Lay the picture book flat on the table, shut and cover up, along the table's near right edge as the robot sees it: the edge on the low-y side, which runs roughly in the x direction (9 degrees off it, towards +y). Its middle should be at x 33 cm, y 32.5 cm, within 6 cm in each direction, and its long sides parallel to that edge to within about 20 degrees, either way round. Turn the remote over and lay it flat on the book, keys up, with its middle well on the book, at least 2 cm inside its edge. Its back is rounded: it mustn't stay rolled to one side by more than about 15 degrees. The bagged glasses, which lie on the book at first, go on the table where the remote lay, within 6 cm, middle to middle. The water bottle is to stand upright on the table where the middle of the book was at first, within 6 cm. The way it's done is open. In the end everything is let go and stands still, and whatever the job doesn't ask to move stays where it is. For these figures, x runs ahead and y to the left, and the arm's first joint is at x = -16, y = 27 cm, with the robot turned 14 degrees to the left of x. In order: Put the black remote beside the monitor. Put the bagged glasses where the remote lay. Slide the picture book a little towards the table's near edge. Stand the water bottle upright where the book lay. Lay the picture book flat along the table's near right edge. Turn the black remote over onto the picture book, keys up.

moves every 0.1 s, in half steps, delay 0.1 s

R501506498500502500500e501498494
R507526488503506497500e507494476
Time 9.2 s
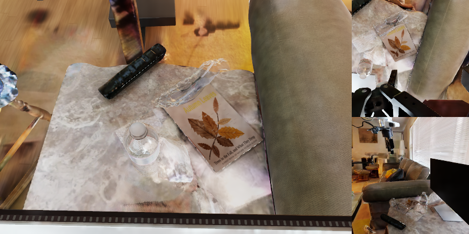C562 R514520355521597487596482523088e452427468

R515558476506514492500e513490448
R524596462509524488500e523486413
R526638453513534487500e533486375
R523674448517544486500e544492344
R511706452520552487500e553502319
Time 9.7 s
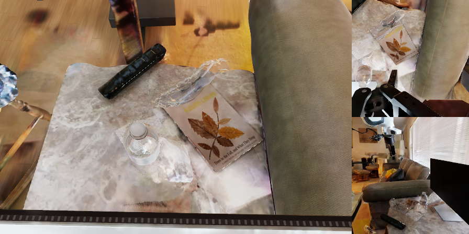C562 R516536351525596488597476509088e456426455

R495730462521560491500e559520302
R472748476520564499500e565538294
R448756496518568506500e571560295
R424754516514568515500e575580302
R399744536511568522500e574596314
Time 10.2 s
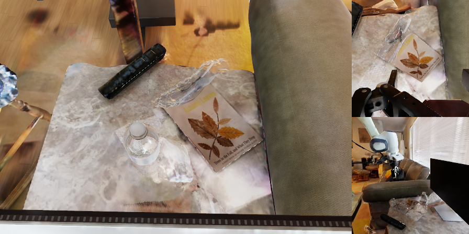C562 R508579349521597490592477468088e466432424

R383724554506562527500e572610333
R374696566503556530500e567616355
R375664570501548533500e560614379
R386630565499538531500e552604404
R408594554498528527500e541586429
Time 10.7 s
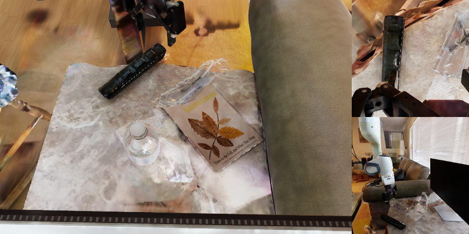C562 R487612361502600491579493440088e475447400

R436562535496518519500e530562454
R463532517496512511500e521536477
R484512502496506507500
R495502495495504503500
R499498494
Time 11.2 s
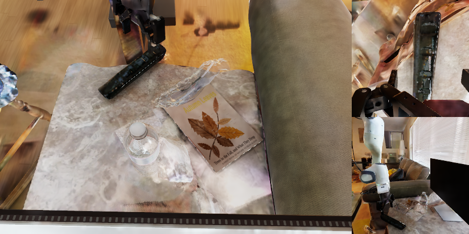C562 R477622367491599492574501432088e480457391

R499498494
R497498497
hold
hold
hold
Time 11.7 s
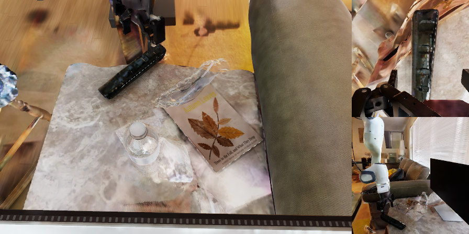C562 R477622366490599490573500432088e480457391

hold
hold
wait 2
R491528490499500502490
R483554479495500505490
R479572472494500508492
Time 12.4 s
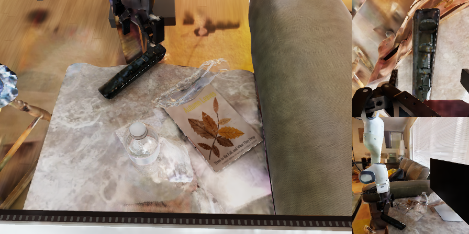C562 R476623366489599488573500432078e481460390

R482570475493500506500
R487570478
R492562481e504568462
R494556481e501558471
R496546482
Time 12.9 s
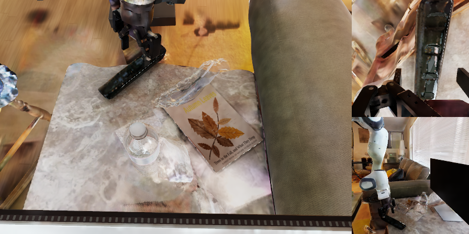C562 R473634364486598486574500433078e483471384

R496538484498502500500
R501532485
R501528487
R501526487
R501526487
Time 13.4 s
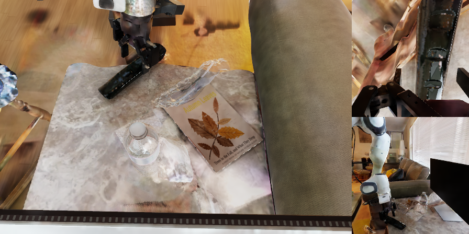C562 R472639363486598485574501432078e484476381

R501524487
R502518489
R500512490
R500508492
R502506491
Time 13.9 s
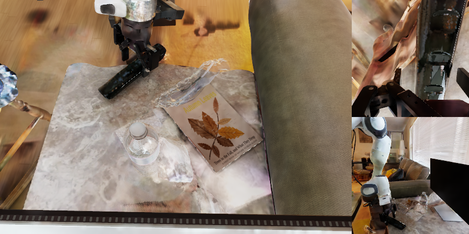C562 R472641363486598485574501432078e484479380

R502504491
R502504491
R501504494
R501504496
hold
hold
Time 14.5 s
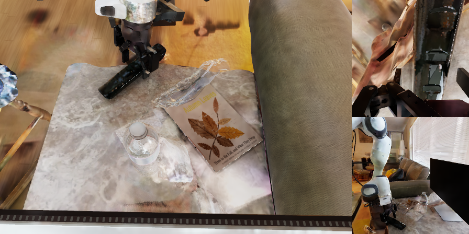C562 R472642361486598485573500432078e484480380

hold
hold
hold
R503500503
hold
hold
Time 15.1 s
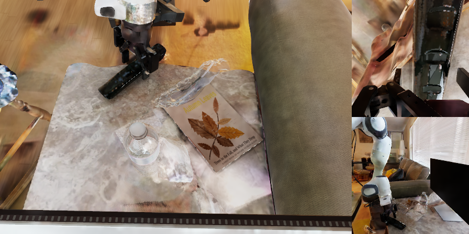C562 R472642361486598485573500432078e483480379

hold
hold
R500498500500500502460
R500498500500500502460
R500498500500500502460
R500498500500500502460
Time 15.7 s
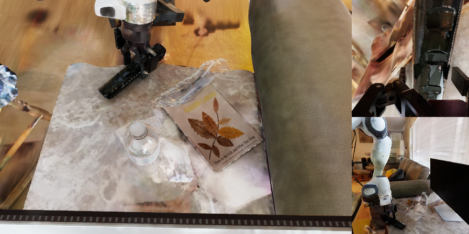C562 R472642361486598485573500432062e483480379

R500498500500500502460
R500498500500500502460
R500498500500500502460
R498498500500500502460
hold
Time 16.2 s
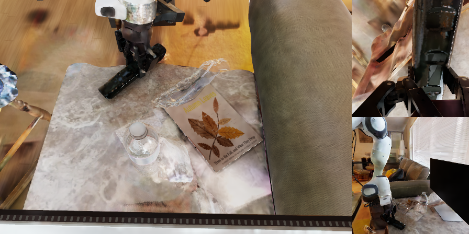C562 R473642361486598485573500432047e484480380

hold
hold
hold
R494456491500496500490
R488414482500494500490
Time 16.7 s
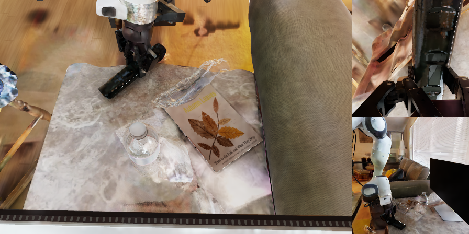C562 R472642361485598485573501432047e484478381

R476414456500486500490
R466426440500480498490
R457450428500474498490
R465474448501480498490
R461490445501478498490
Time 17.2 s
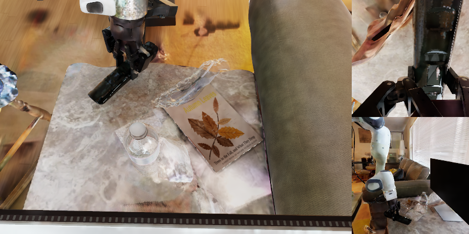C562 R467631350486598483580501440047e480469383

R461498437501476498490
R459500421500472498490
R467500438499478496490
R464502432499478496490
R463504430500474498490
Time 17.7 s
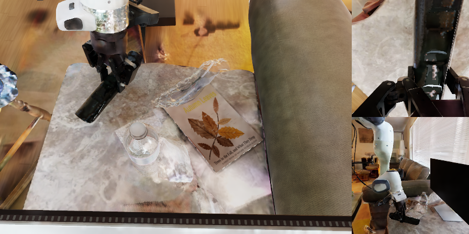C562 R461631340488598482587501451047e474469381

R457504420500470498490
R467506436500478498490
R462508433500478498490
R461512429500474498490
R456514418500470498490
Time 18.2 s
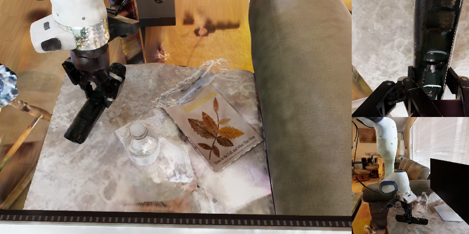C562 R454630328492598481593501464047e465469379

R464514434500476498490
R461516431498476499490
R465516428498472499490
R464516416499468496490
R472516433499476496490
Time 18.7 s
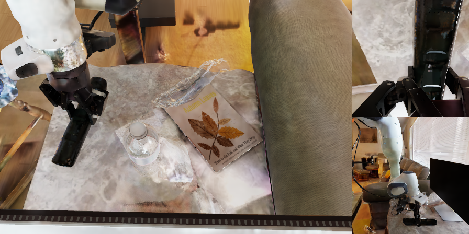C562 R447630316494598481598502480047e457471378

R465516428497476497490
R462516425497472497490
R462518414497466497490
R470516431497476497490
R465516428498474499490
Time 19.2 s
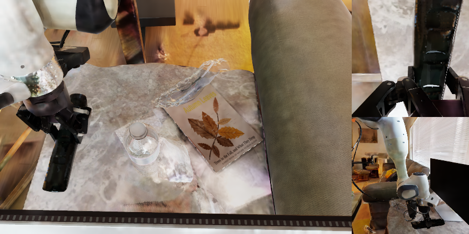C562 R440630302499598480600501498047e446476376

R464518424498470499490
R464516414498468499490
R456516406497466497490
R451518403495466497490
R452520407495468497490
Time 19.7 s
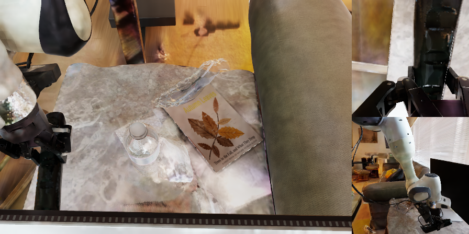C562 R433630289503598482598500518047e438482375

R460522425495476497490
R472536443496482499490
R482546457496488499490
R488552466496490499490
R489550472496494499490
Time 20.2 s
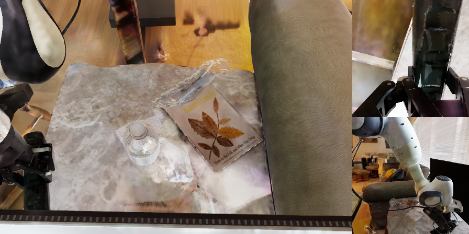C562 R429634281506598482596500529047e432490374

R488544474496496499490
R484536477
R484530477496496499490
R485526479
R485526479
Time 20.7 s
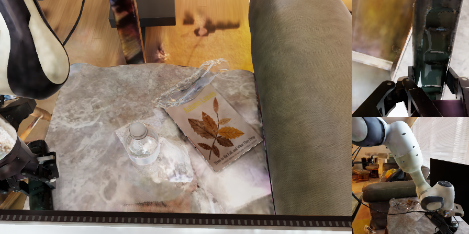C562 R428640279507598482595499532047e431497373

R485524481496496501490
R488520482
R489514486
R489510488
R489508488
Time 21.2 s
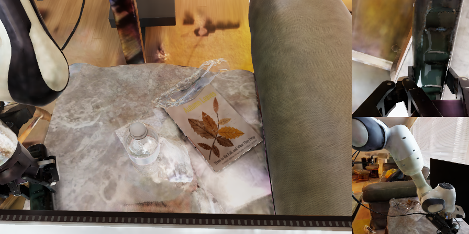C562 R428642278507598482594500533047e431500373

R491508490
R492508492
R493508496
R495506497
R500504498
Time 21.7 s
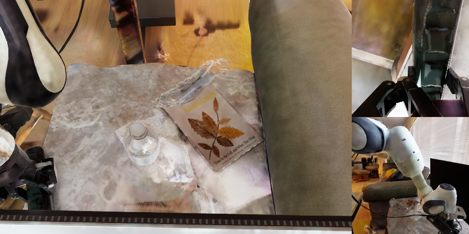C562 R427642277507598481594500534047e429501373

hold
hold
hold
hold
hold
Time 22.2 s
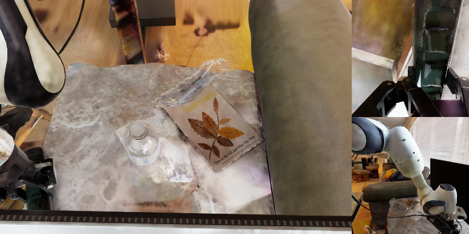C562 R426642277507598481594500533047e429502374

hold
hold
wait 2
R502502501500500500540
R502502501500500500540
R502502501500500500540
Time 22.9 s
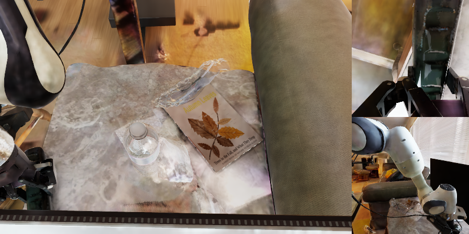C562 R427643277507598481594500533054e429502374

R500500500498500500534
R495492495498500500525
R493490496498500500516
R493490497500500500508
R494492501
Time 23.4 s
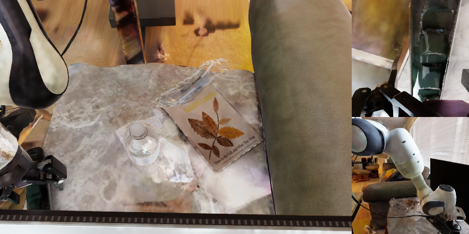C562 R427643277507598480594500533088e429503373

R497494503
R497496505
R499496504
R499496504
R501496504
R501496504
R500454518
R499410531502498500500
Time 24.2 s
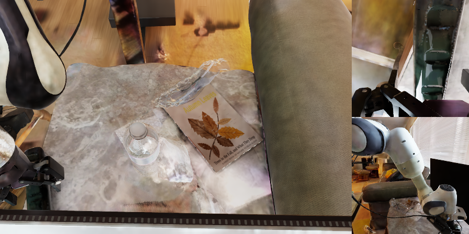C562 R426642276507598480595500533088e429501374

R516396560502482500500
R536394586502468500500
R557424604502456500500
R567450610500452500500
R556472590500462500500
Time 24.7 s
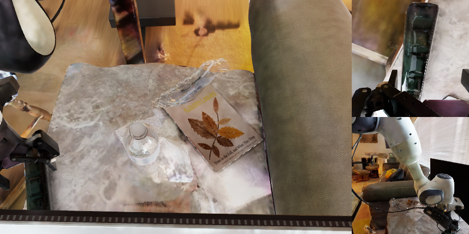C562 R431627286509598483588500548088e427485377

R554482584498460500500
R555482580498456499500
R545482563496464499500
R548480565496462499500
R549478569496458499500
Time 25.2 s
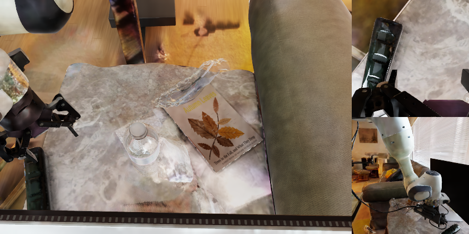C562 R440626300513598486575500566088e426476381

R544480558496464499500
R549478561496460499500
R552478566496456499500
R543480554496464499500
R550480556496462499500
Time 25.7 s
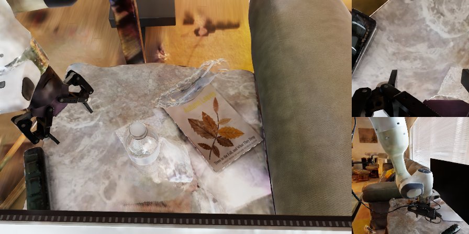C562 R448624311516598490558499582088e425471384

R555480559496456499500
R548482546496464499500
R554482549496462499500
R561482550496456499500
R548484538494464499500
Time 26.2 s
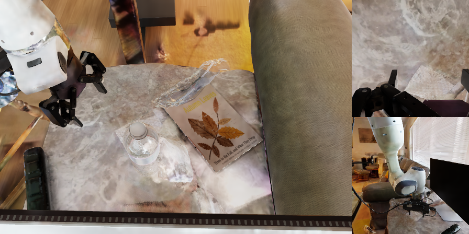C562 R456623320517598494540499592088e426467385

R558484540494462499500
R565484542494456499500
R578486546496450499500
R588486545496446499500
R591488540496444501500
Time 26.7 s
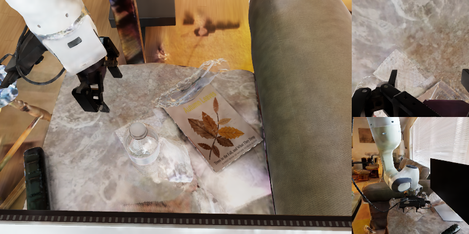C562 R469621329519598499512499599088e429465386

R591490538496442501500
R591492536499442502500
R588492535499442502500
R587494531499444502500
R587494529499444502500
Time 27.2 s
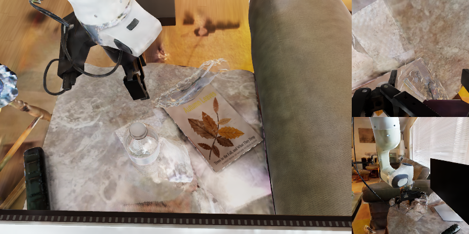C562 R486620337519598504478500598088e435464384

R582498528499446502500
R575500524499450502500
R563502516499458502500
R543502507498470500500
R537504500498476500500
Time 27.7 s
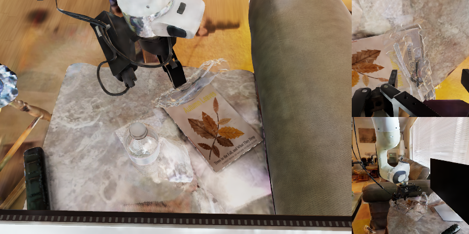C562 R499619343516598509453499588088e441464383

R533504499498478500500
R533506499498478500500
R535506500500480500500
R534508498500482500500
R534508496500484498500
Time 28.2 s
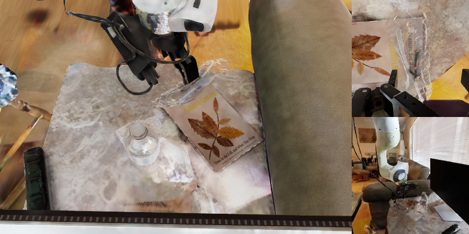C562 R503619344514598510445499583088e443464383

R532508497500484498500
R532510497500484498500
R526510496500488498500
R523508493500490498500
R519508492498492499500
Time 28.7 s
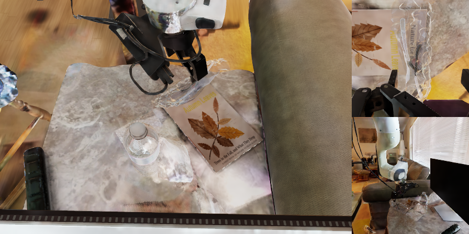C562 R506619345514598511440499580088e444464382

R517508492498494499500
R515508492
R515508492
R513508493
R509506494
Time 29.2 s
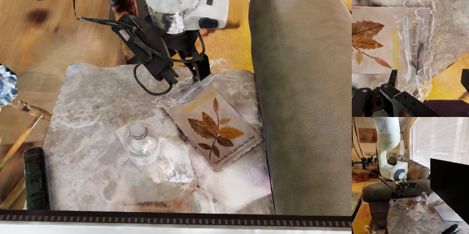C562 R507619345514598511438500579088e445465382

R505504495
hold
hold
hold
hold
